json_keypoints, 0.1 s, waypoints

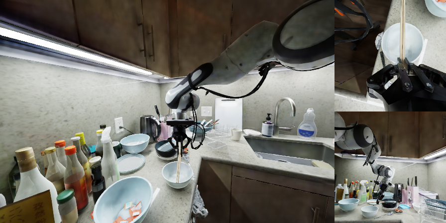R 646 45 259, -27 27 -93, 72 69 -1, 12. Camera 260 403 572, 79 -59 -15, -60 -80 -5
{"arm": {"points": [677.8, 12.8, 370.4, 634.0, 33.7, 259.4, 657.3, 55.9, 259.1]}}

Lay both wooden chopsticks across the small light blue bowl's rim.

{"arm": {"points": [669.4, 25.2, 346.8, 631.6, 48.8, 235.0, 645.8, 62.9, 234.9]}}
